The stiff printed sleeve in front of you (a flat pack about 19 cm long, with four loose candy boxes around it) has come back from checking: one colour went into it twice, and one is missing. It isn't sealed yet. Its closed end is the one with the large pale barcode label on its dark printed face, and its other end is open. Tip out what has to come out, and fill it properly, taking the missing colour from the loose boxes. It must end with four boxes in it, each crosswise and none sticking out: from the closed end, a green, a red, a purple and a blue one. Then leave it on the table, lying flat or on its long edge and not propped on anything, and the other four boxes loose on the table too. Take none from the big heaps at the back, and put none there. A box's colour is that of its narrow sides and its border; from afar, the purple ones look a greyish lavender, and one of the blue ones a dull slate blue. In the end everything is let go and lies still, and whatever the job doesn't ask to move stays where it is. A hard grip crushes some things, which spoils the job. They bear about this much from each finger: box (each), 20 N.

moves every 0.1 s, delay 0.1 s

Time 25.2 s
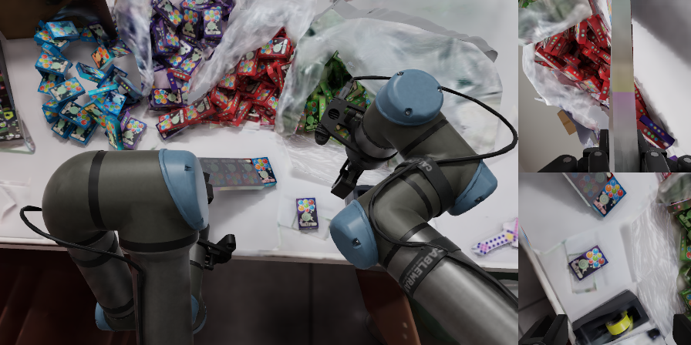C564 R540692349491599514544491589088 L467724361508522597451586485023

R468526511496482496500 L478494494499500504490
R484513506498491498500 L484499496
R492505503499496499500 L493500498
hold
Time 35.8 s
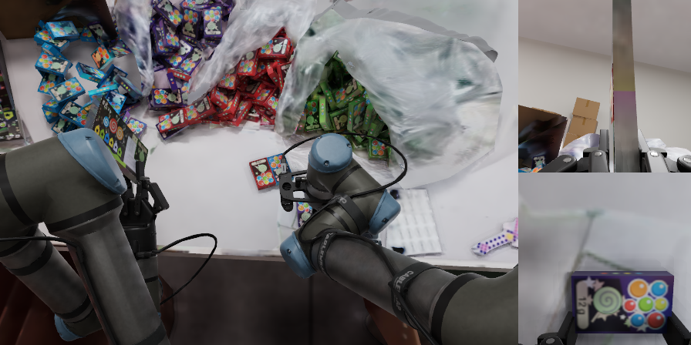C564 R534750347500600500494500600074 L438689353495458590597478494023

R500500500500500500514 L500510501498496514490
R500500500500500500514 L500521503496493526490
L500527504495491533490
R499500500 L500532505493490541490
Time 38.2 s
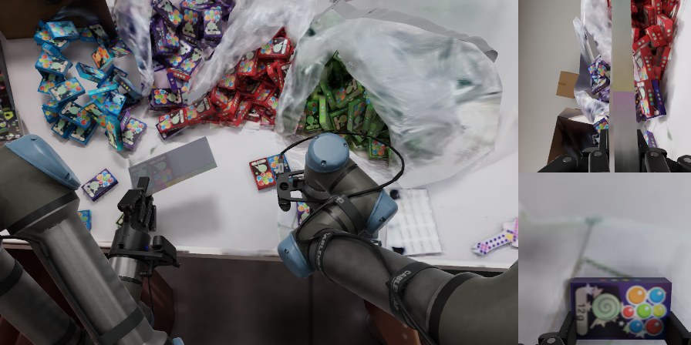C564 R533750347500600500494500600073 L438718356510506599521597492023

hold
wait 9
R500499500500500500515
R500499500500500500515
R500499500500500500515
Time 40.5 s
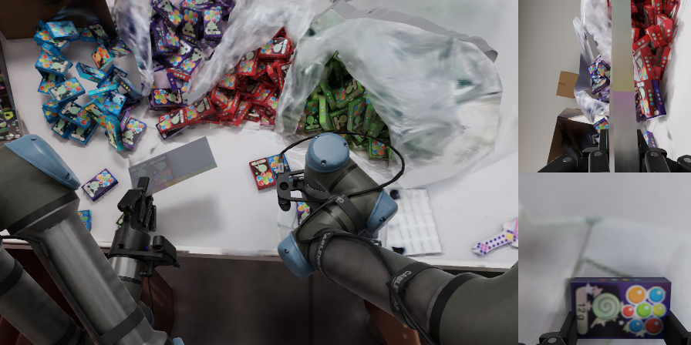C564 R533750347500600500494500600072 L438718356510506599521597492023

hold
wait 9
R500500500500500500516
R500500500500500500516
R500500500500500500516
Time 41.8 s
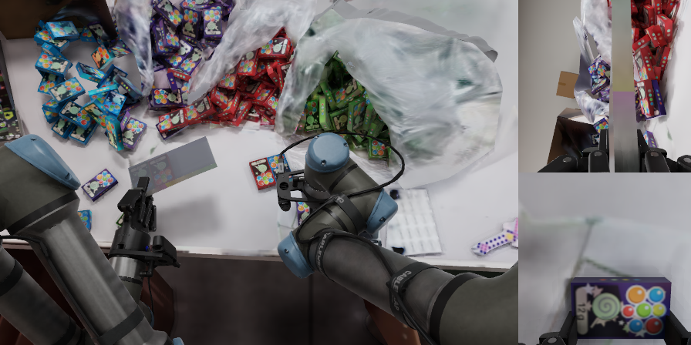C564 R533750347500600500494500600078 L438718356510506599521597492023

hold
hold
hold
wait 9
R500500500500500500483
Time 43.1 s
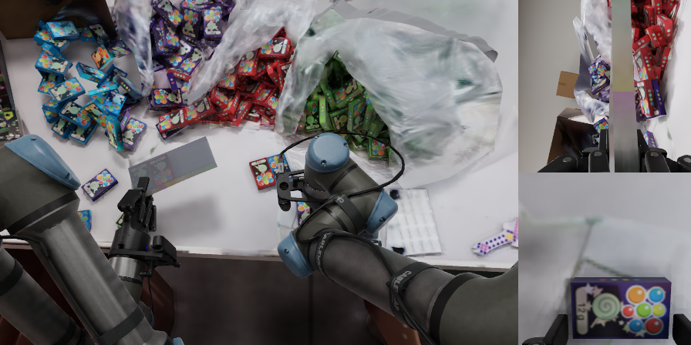C564 R533750347500600500494500600087 L438718356510506599521597492023

R500500500500500500483
R500500500500500500484
hold
hold
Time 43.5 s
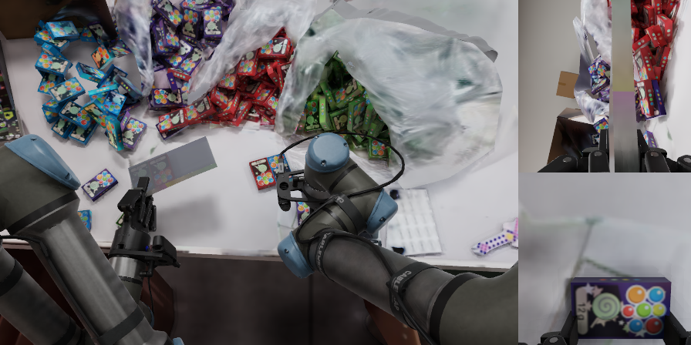C564 R533750347500600500494500600070 L438718356510506599521597492023

hold
R500500498
R500500497
R501500497
R501500497
R501500498
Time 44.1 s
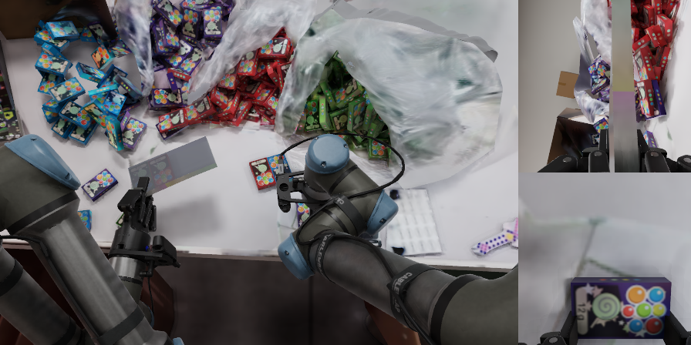C564 R533750347500600500494500600071 L438718356510506599521597492023

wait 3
R500500501
R500500502
R500500504
R500501504
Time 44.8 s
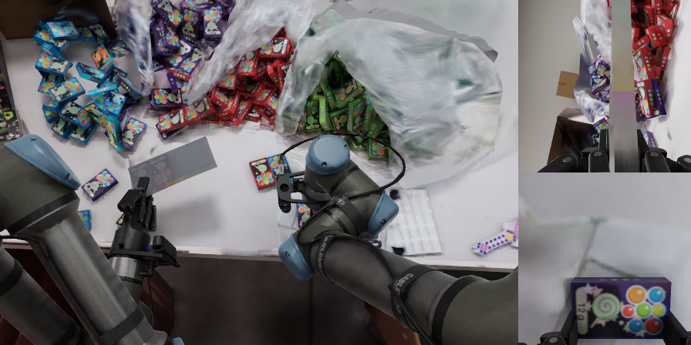C564 R533750347500600500494500600071 L438718356510506599521597492023

R500501503
hold
hold
hold
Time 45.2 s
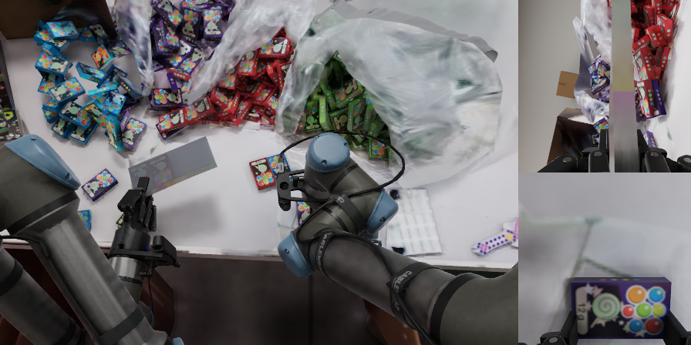C564 R533750348500600500494500600071 L438718356510506599521597492023

hold
R500501500500500500517
R500501500500500500517
R500500500500500500517
R500500499500500500505
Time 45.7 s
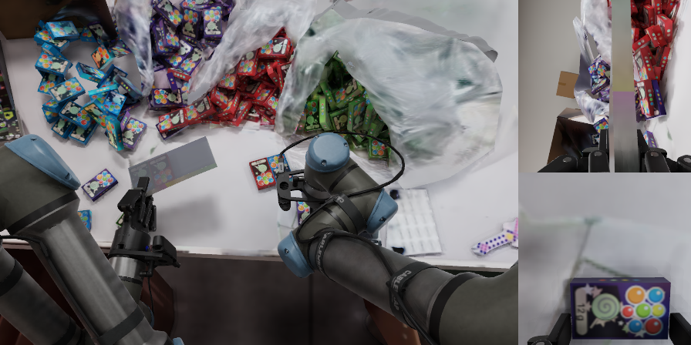C564 R533750348500600500494500600085 L438718356510506599521597492023

hold
hold
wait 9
R500500500500500500482
R500500500500500500482
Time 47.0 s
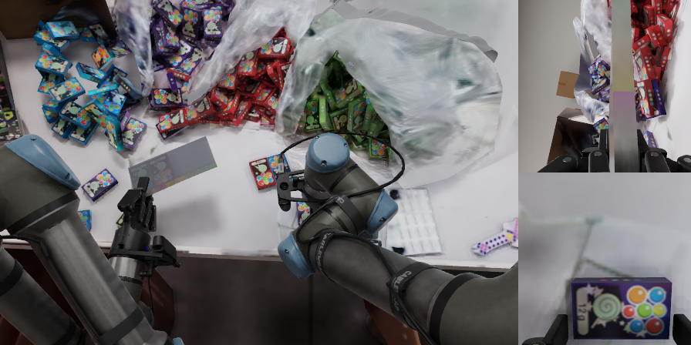C564 R533750347500600500494500600087 L438718356510506599521597492023

R500500500500500500482
hold
hold
hold
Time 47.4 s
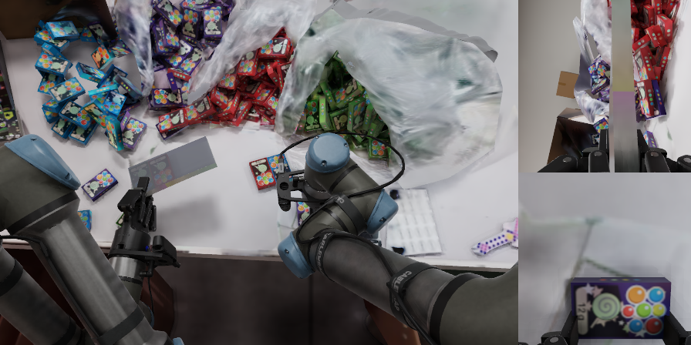C564 R532750347500600500494500600070 L438718356510506599521597492023

R500488500
R500475500
R489459509499498500500
R477452518498496501500
R459455531496492502500
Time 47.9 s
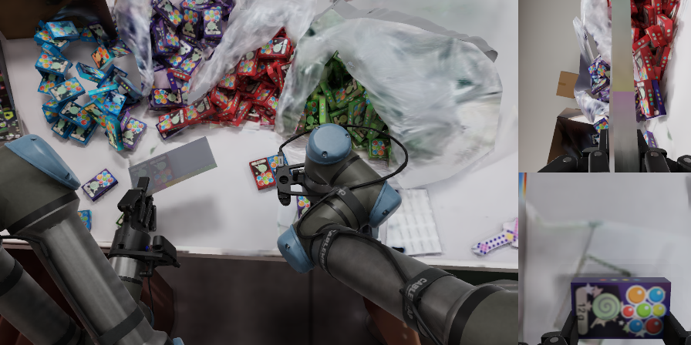C564 R531740349500600499493501600070 L438718356510506599521597492023

R451462536495490503500
R445469541494489503500
R445470541493489503500
R446471540493490503500
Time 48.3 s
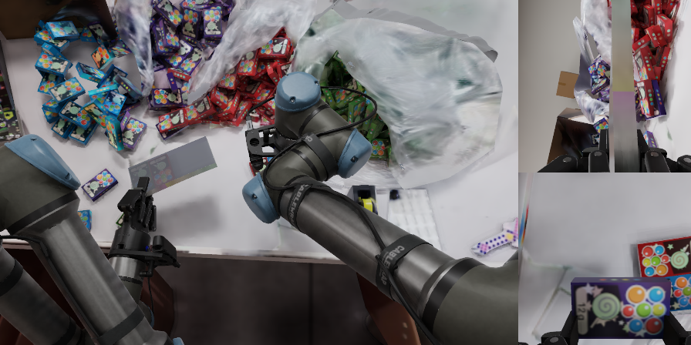C564 R513726362497600492481507598070 L438718356510506599521597492023

R447472539494490503500
R455478528496492502500
R460482518497494501500
R468489503498497500500
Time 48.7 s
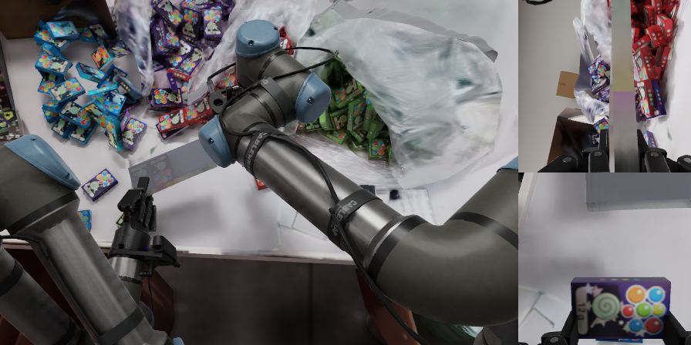C564 R496717374495599485470512594070 L438718356510506599521597492023

R470491496
R482497494
R492499497
hold
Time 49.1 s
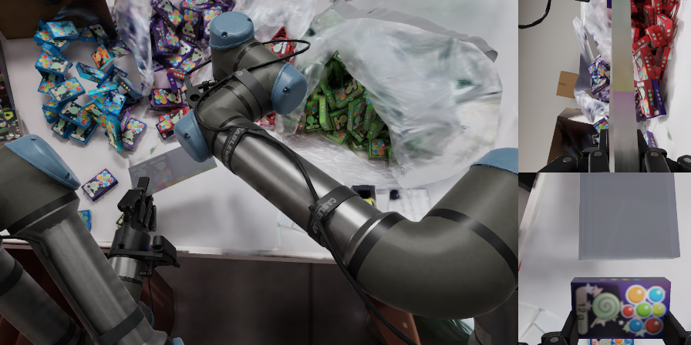C564 R486713374495599484468514594070 L438718356510506599521597492023

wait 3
R496504504500499501500
R492507506499498501500
R490506505
R492503500
R494503497
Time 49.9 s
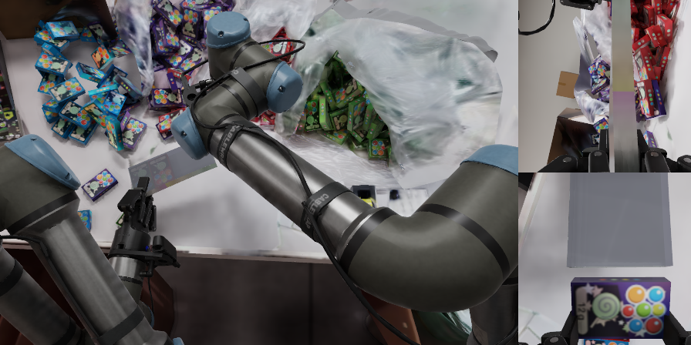C564 R484715375495598483466514593070 L438718356510506599521597492023

R494504497
R494505497
R494505497
R495502498502499495500
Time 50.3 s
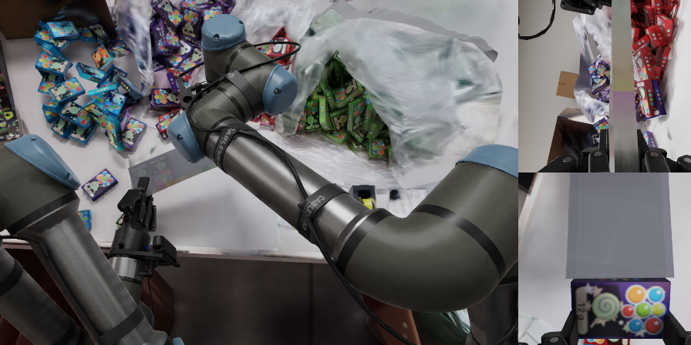C564 R482716374495598483466514593070 L438718356510506599521597492023

R496499499503498490500
R495496499505498487500
R494495499505498486500
R492497498505498487500
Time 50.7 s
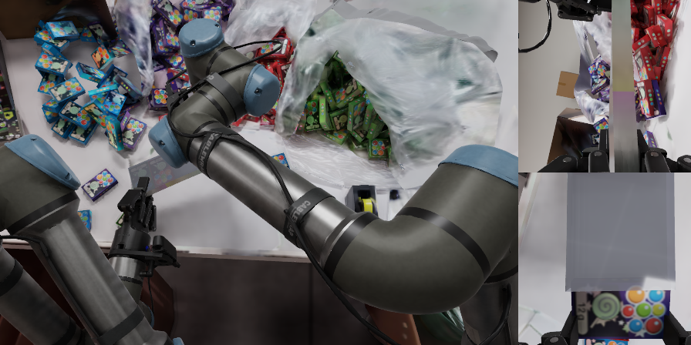C564 R480716374506599487466514593070 L438718356510506599521597492023

R491498497504498488500
R491500497503499492500
R492500497502499495500
R495500499
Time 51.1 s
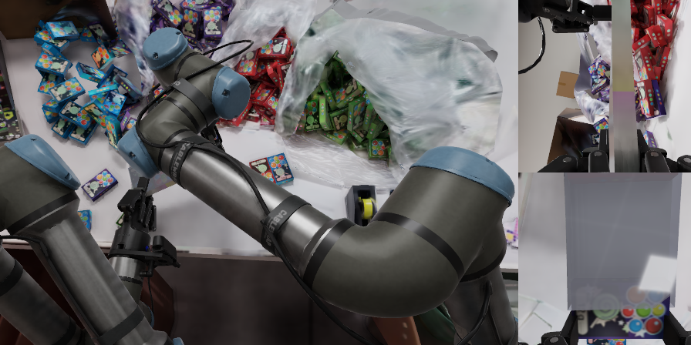C564 R478715373520598492466514593070 L438718356510506599521597492023

R498500499
hold
hold
hold
R500501500500500500518
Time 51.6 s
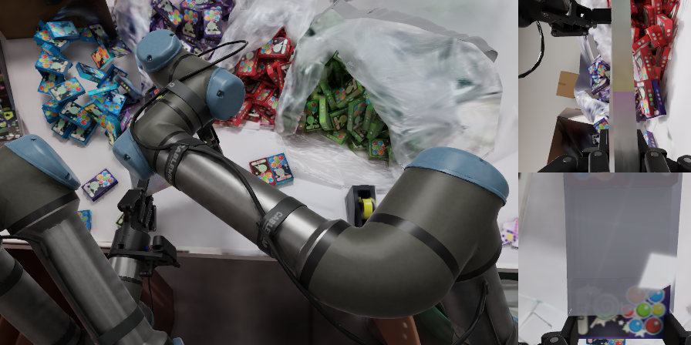C564 R477715372521598493466514593070 L438718356510506599521597492023

R499501500500500500518
R509498504500500500518
R519495508500500500506
R539495513501500501500
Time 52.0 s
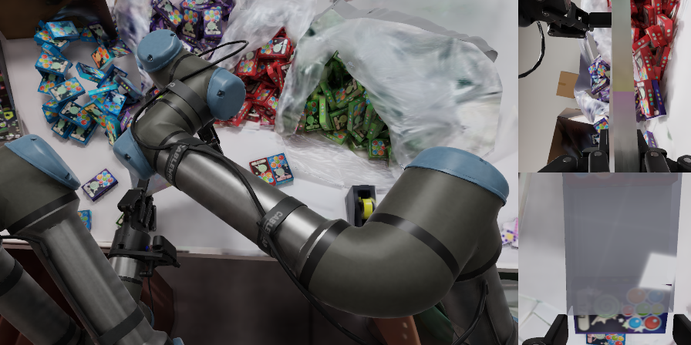C564 R478715373521598493466514593087 L438718356510506599521597492023

R550496515502501503500
R560508512503502507500
R562517509504503510500
R563525505504503512500
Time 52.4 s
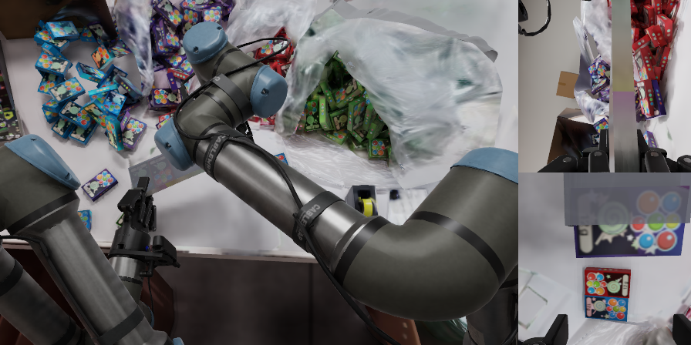C564 R496716378516599495467510594087 L438718356510506599521597492023

R563524505504503512500
R547530503503503510500
R532536501503502507500
R510536499502501503500
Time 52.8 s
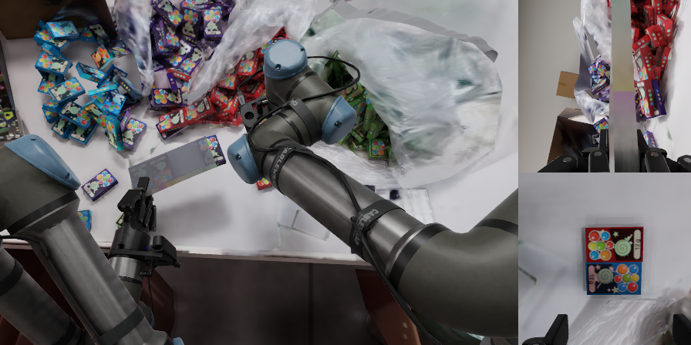C564 R516726379502600499470502595087 L438718356510506599521597492023

R501534497
R496519498
R498509499
hold
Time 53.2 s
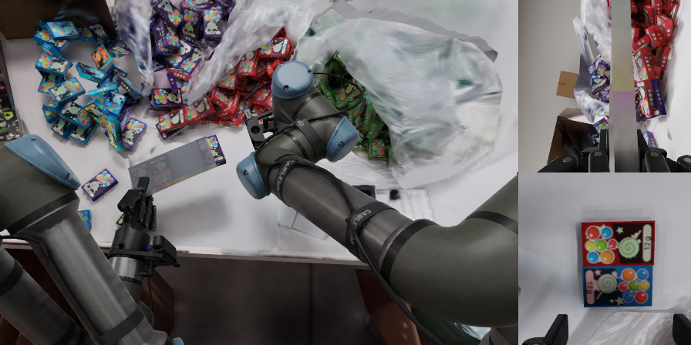C564 R517736378501600500470500595087 L438718356510506599521597492023

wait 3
R500509500
R501518501500499500500
R501527500
R502528500
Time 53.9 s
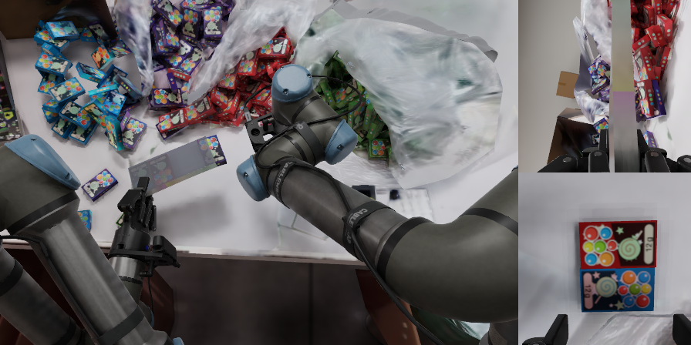C564 R517740378500600500470500595087 L438718356510506599521597492023

R501527500
R501524500
R501515500500499500488
R501507499500499500488
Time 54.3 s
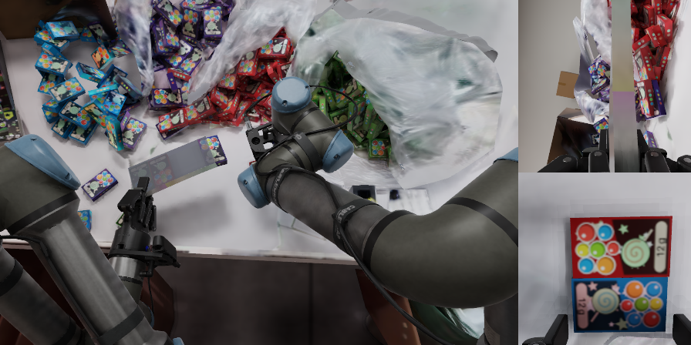C564 R517749379500600500469500595087 L438718356510506599521597492023

R501501500500499500488
hold
hold
hold
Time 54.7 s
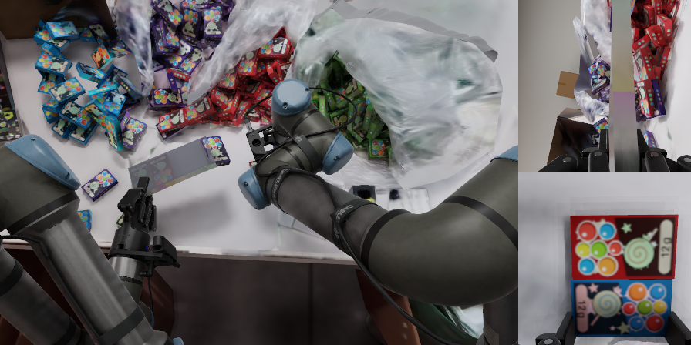C564 R517750379500600500468500595075 L438718356510506599521597492023

hold
hold
hold
hold
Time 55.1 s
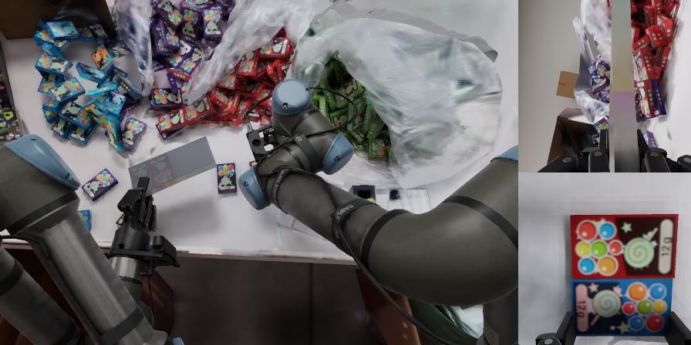C564 R517750379500600500468500595075 L438718356510506599521597492023

hold
hold
R500500500500500500512
R500500500500500500512
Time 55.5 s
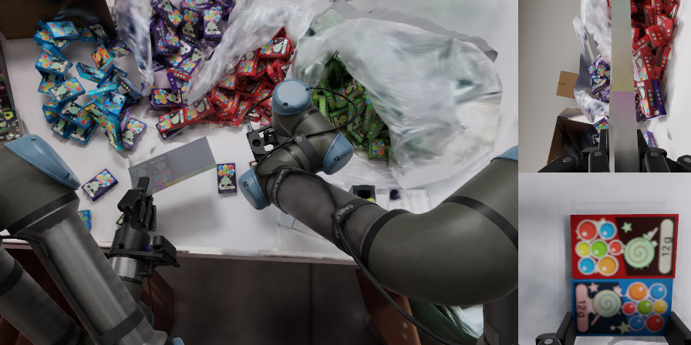C564 R517750379500600500468500595075 L438718356510506599521597492023

R500500500500500500512
hold
hold
hold
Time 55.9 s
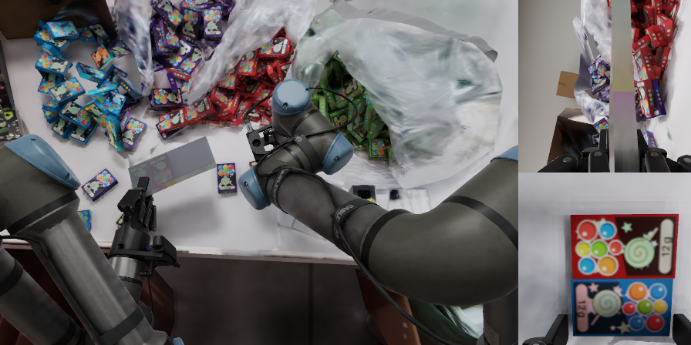C564 R517750379500600500468500595087 L438718356510506599521597492023

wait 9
R500500500499500500487
R500500500499500500487
R499500500500500500488
hold
